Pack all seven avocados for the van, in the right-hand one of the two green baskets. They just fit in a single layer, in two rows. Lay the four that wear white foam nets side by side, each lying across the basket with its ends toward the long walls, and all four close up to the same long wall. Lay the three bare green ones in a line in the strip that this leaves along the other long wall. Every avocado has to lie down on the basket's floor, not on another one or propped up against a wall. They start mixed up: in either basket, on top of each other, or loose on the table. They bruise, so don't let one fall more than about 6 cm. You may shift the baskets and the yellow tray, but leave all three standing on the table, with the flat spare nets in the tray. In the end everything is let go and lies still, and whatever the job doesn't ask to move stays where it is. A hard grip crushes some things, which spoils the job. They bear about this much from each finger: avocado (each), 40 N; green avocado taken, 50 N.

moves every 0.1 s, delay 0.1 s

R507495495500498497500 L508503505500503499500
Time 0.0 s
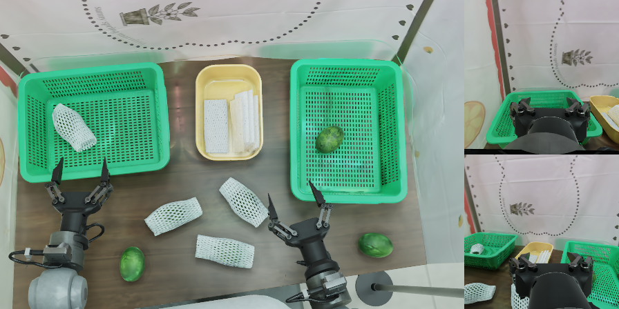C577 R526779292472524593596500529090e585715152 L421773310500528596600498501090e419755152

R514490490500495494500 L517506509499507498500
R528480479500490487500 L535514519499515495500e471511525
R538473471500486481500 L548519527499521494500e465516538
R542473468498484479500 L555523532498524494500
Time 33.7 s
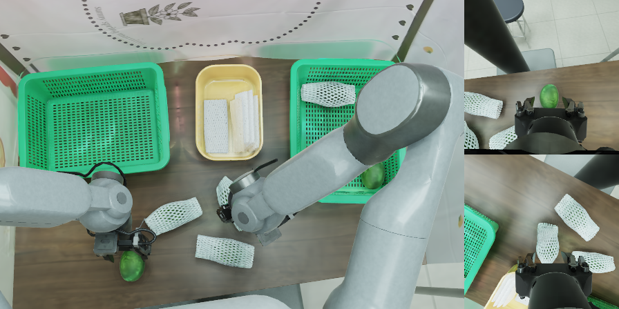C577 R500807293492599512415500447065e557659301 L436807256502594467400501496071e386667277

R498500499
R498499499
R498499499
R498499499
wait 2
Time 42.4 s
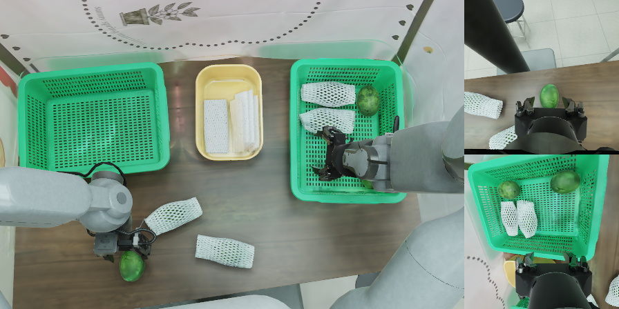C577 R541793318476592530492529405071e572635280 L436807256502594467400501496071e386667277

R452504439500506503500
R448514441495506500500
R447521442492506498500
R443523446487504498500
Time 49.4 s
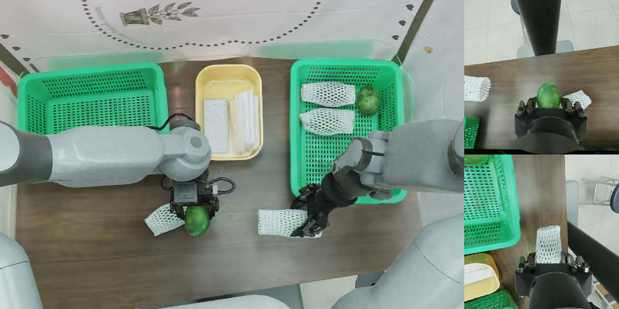C577 R529791280462589474498471404057e578639280 L478802280508595468400506493059e404683288

R549491559504499497490 L546506528500492494490e513535504
R544505554503500496490 L527510518500494496490e503537500
R539518548503501496490e499521518 L516513508500496497490
R527533529500502497490 L505508504
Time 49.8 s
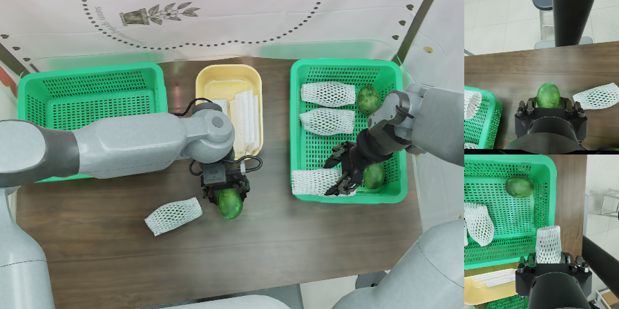C577 R547789302466591478499476403057e579640280 L493805288517594470402513485059e409694290

R520544517499502496490 L502503502e497515497
R510538505 Le495516497
R505527500
R502513499
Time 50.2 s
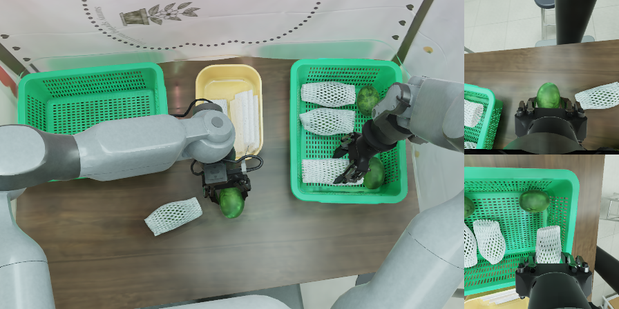C577 R553802308469592478497476403057e578650288 L494806289518594470402513484059e408699289

R501505500
R501502501
R501502501
hold
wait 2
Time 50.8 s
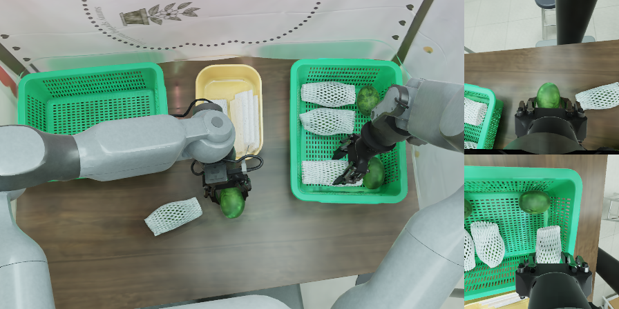C577 R553804308469592478497476403057e578653289 L494806289518594470402513484059e408699289

hold
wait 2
R501507500 L500506501
R501513500500501500490 L500513501
R502524499 L501523499
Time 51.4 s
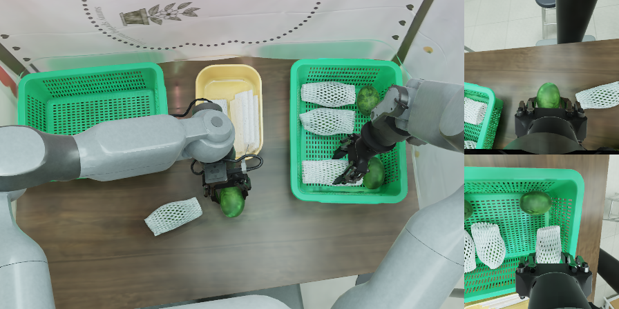C577 R554806308469593478496476403057e579654290 L494807290518594470402514484059e408701289

R502531498 L501530497e503532494
R501531497 L500530497e502536492
R500528497 L502526497
R500520498 L501517500
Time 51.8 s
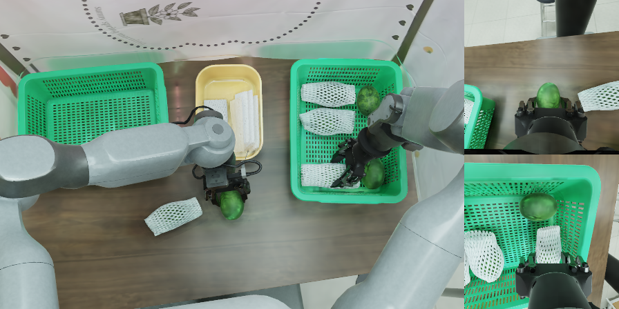C577 R554817308469593478496476403057e579663293 L494818289518594470402513484059e409711287

R500513498 L501511499
R500506499e495505504 L501505498e500512496
Re495502503 L501502498e500510497
L502500498
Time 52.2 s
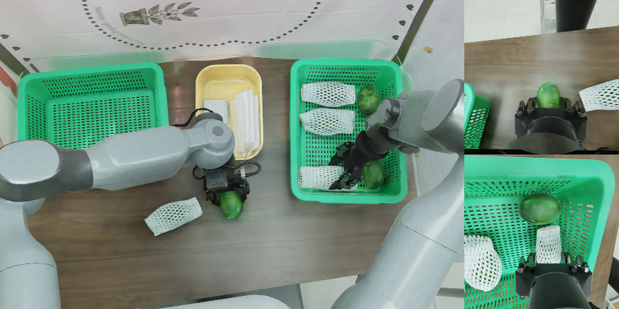C577 R554822308468592478496476403057e578667295 L494822290517594471402513484059e410715286

L502500498
L502500498
L501500498
L501500498
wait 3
R500500500500501500514 L500500499499501500514
R500499500500501500507 L500500500499501500507
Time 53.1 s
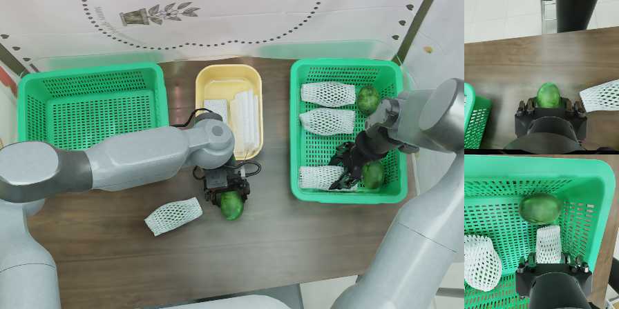C577 R554822308468592478496476403058e577667295 L494822289518594470402514484060e409715285

R501491502 L498491504
R503484503 L497482505e491500497
R503468509501501499500 L494464511e484492498
R504457512501503499500 L492451513
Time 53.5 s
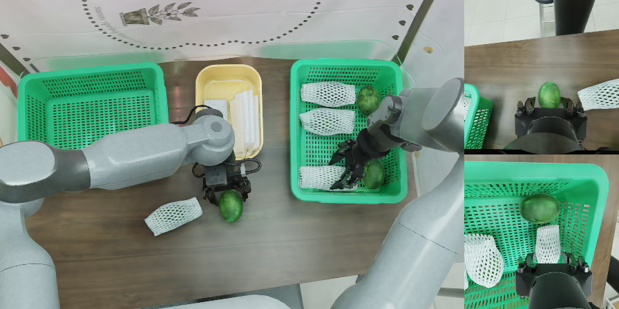C577 R555818309469592478495475403064e577663294 L493817290517593469402513485066e408714285

R485454513505512495500 L485448530
R468457512508520491500e479442480 L479453544500500499500
R445460500508524494500e476445479 L473458553
R440466495509527495500 L471459556
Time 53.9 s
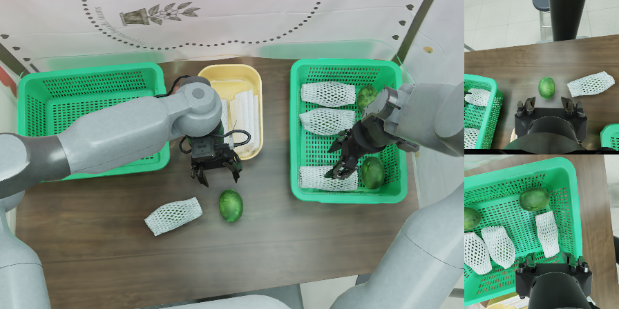C577 R551804313473596489476482405064e575648288 L488800298518593467402514485066e403706286

R434477484505529500500 L470460555
R430484478503528505500 L468461555502497500500
R437498475500527505500 L470465549502498501500e502467504
R443508472497526503500 L472468543e506466504
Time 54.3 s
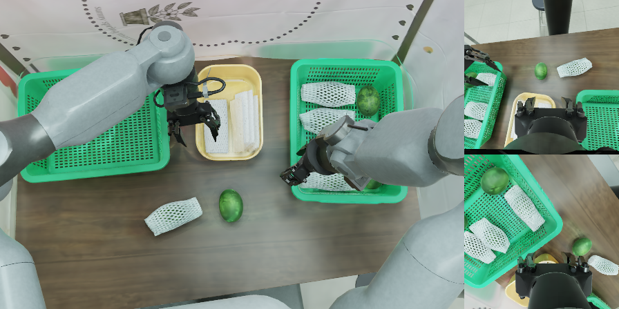C577 R528795312476596510437492422064e572637282 L477785318518593468402514484066e401697287

R451516472494525501500e481524527 L479479530
R455519472491523500500e474526529 L485488520
R463517475488521497500 L494495508
R466514477486521497500 L498497504
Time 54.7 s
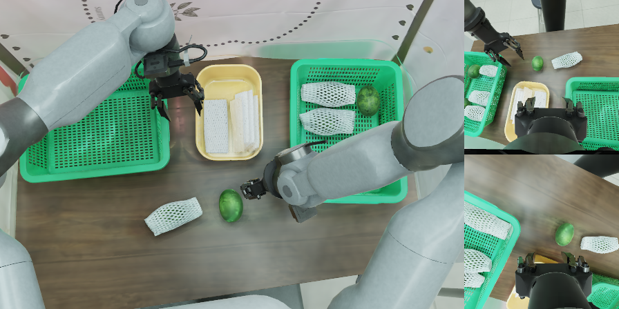C577 R510801302481597511410487457064e566646291 L468775331518593469402513483066e403688288

R470511484487518497500 L499499502
R475511487487516497500
R482512493491510498500
R488512497495505499500e483511509
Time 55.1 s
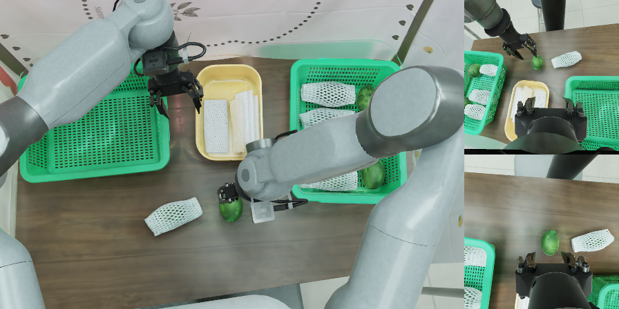C577 R501806296487599497402487485064e559653298 L468775331518593469402513483066e403688288

R495508498e488505505
R497503500
R499500500
hold
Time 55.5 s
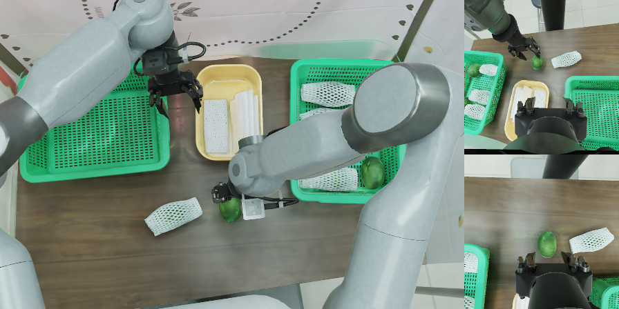C577 R499808295488599495402487488064e555656300 L468775331518593469402513484066e403688288

hold
R500501498500500500519
R500503497501501500519
R500508495501502500514
R500512491500502500500
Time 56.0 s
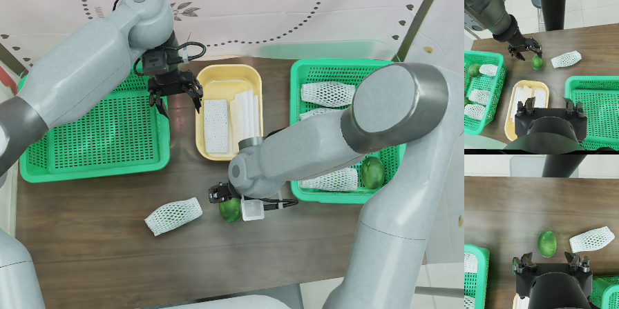C577 R498809295488599496401488489081e555657300 L468775331518593469402513484066e403688288

R499520492
R498526493499502500500
R498527496
R498525496
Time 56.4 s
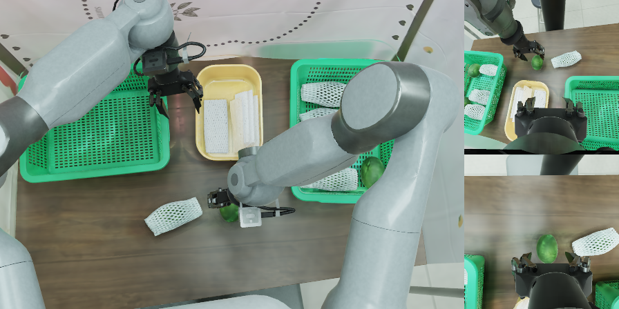C577 R498817293488599496401487492082e553663303 L468775331518593469402513484066e403688288

R499517498
R500511499
R500505500
R500502500
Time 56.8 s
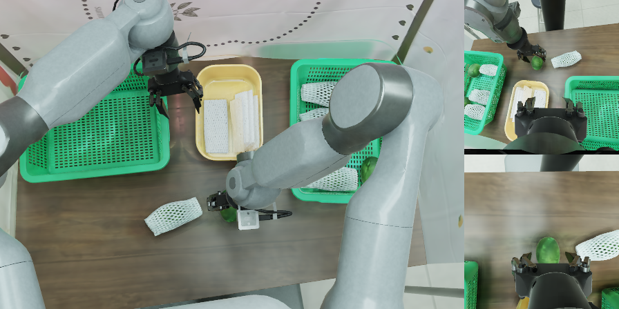C577 R497823292488599496401487492082e550669305 L468775331518593469402513484066e403688288

hold
hold
R500500501500499500464
R500500501500499500464
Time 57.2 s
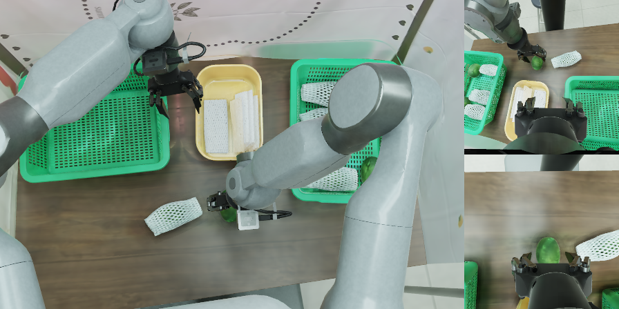C577 R497823292488599496401487492078e550669305 L468775331518593469402513484066e403688288

R500499501500500500473
R500499500500500500490e508503499
R500499500500500500490e509504499
R498499499500501501490
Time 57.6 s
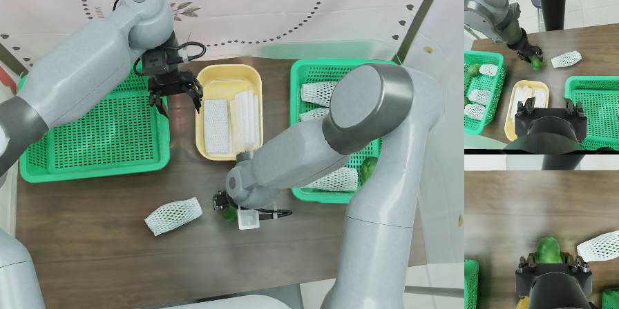C577 R498823293488599496401488491057e551669305 L468775331518593469402513484066e403688288

R499490499
R500481499
R506464506
R512451511500500499490
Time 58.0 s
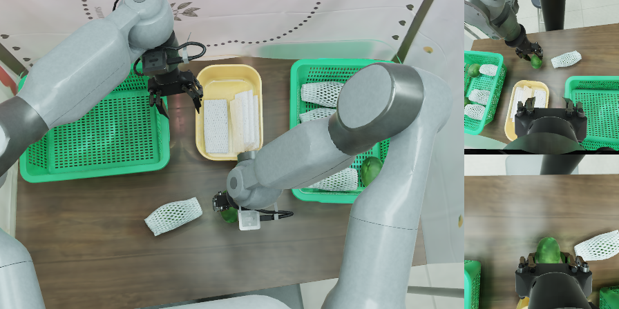C577 R498818292488599495401487492057e554665303 L468775331518593469402513484066e403688288

R529449524501501497490e523445472
R543452534502502496490e524445467
R555459540503503493490
R557463540503503492490
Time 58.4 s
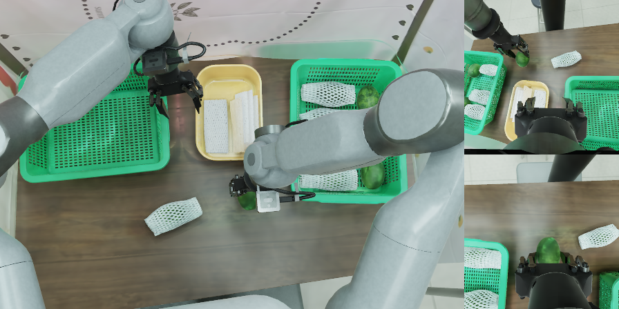C577 R511801299493600494401492492057e562647294 L468775331518593469402513484066e403688288

R560472540503503492490
R562478541504503491490e508476478
R566491539503504491490e500486488
R567499538502503490490
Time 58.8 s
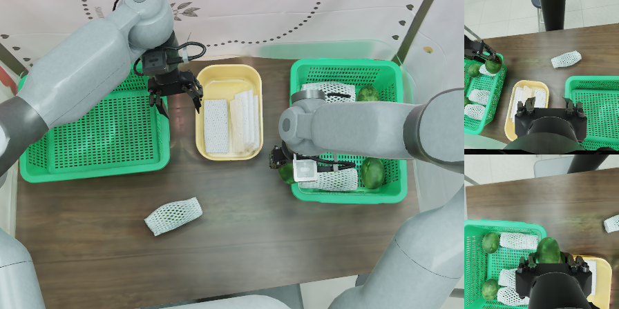C577 R531791310502600496400502495057e568637284 L468775331518593469402513484066e403688288

R569509535501503490490
R567516532501503492490
R568522528500504493490
R568523526500504493490e498521516
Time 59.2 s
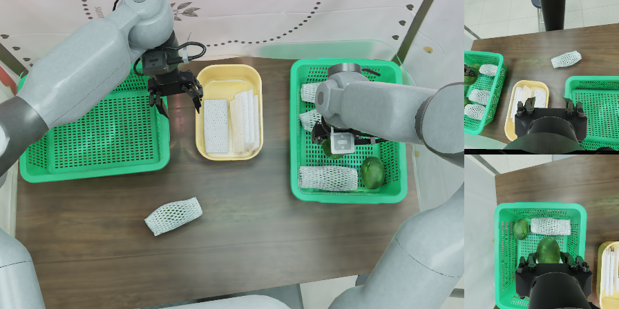C577 R556793324514599497401514498057e569638285 L468775331518593469402513484066e403688288

R561524523500503493490e494522517
R557523519500502493490
R535521512500501496490
R521518505e499517510
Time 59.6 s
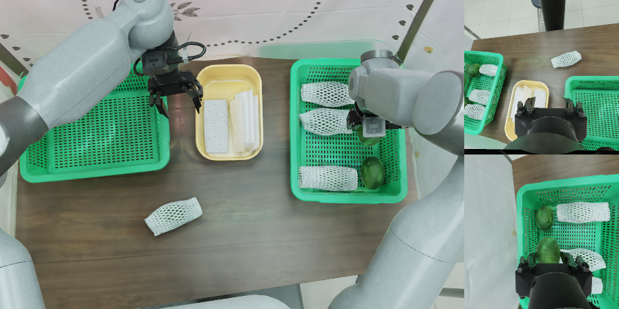C577 R580802335522597497403522503057e569647291 L468775331518593469402513484066e403688288

R508511501e496509507
R507504501
R503501501
R502501500
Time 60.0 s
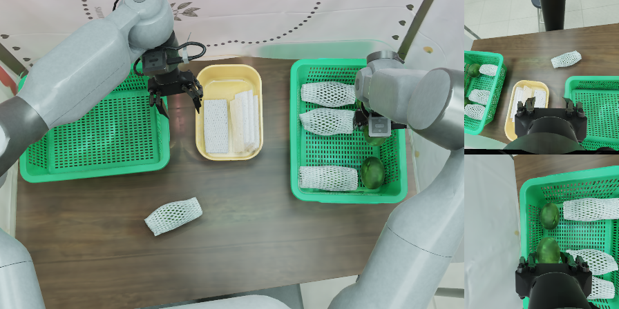C577 R583806335522597496403523503057e568651293 L468775331518593469402513484066e403688288

R503500500
hold
hold
hold
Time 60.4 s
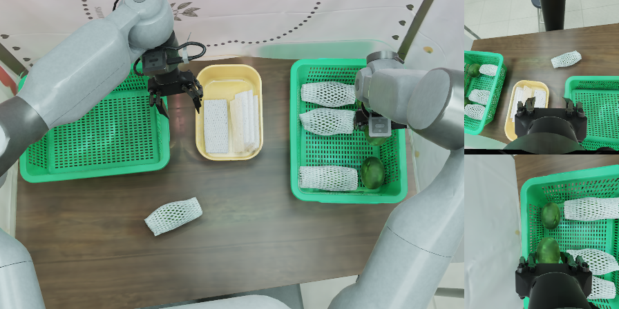C577 R584806335523597497403523503057e568651293 L468775331518593469402513484066e403688288

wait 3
R499502499
R499504499
R499509497
R499513496
R500521496
R500527497
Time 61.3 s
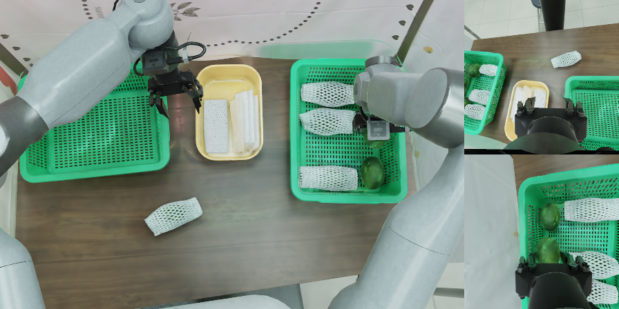C577 R584810334523597497403523503057e568654295 L468775331518593469402513484066e403688288

R500528497e491522513
R500525498e490521512
R501517500
R501511500
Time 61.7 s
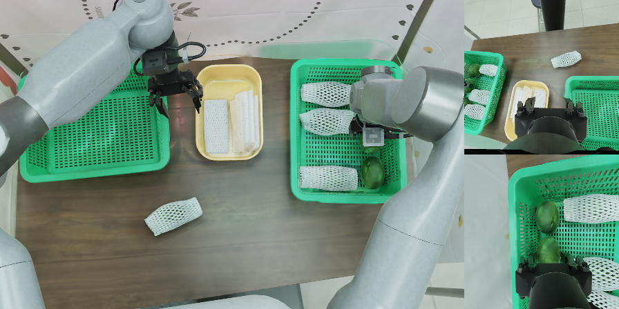C577 R584819333523597496403523503057e566661298 L468775331518593469402513484066e403688288

R498505501
R498502502
R498500502
R499500502
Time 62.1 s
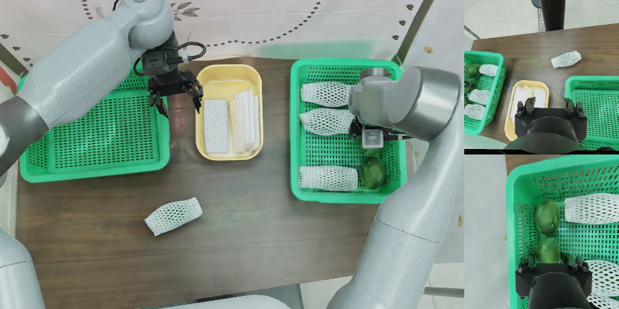C577 R584821333523597496403524503057e566663299 L468775331518593469402513484066e403688288

R499500502
R498500502
R499500502
hold
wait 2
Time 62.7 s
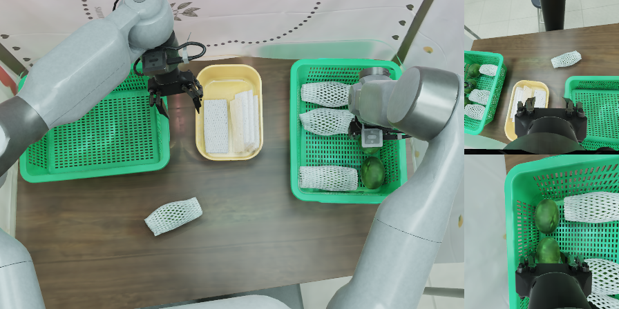C577 R584821334523597497403523503057e566663299 L468775331518593469402513484066e403688288

hold
R500500499500501500514
R500500499500501500507
R498490500
R495481500
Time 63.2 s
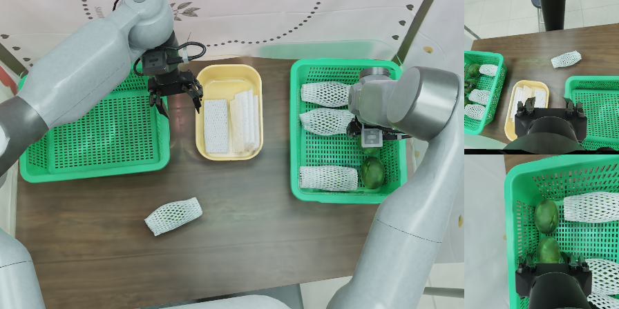C577 R584821334523597496403523504065e566662299 L468775331518593469402513484066e403688288

R488466497501499500500
R482456493503499500500
R467456479508498502500
R456462467512498504500e493450473
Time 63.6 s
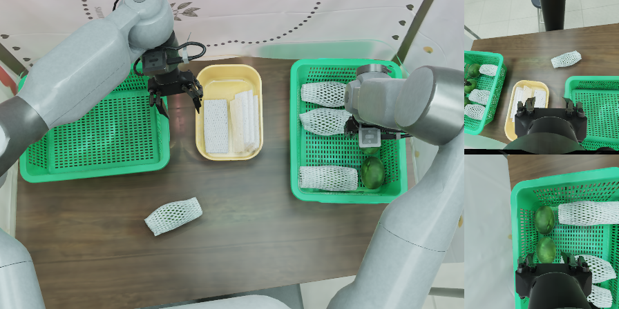C577 R578808332523597501403523504064e565651294 L468775331518593469402513484066e403688288

R448472450511498506500e492459476
R447476449511497506500
R444483448508499506500
R440488450507500507500
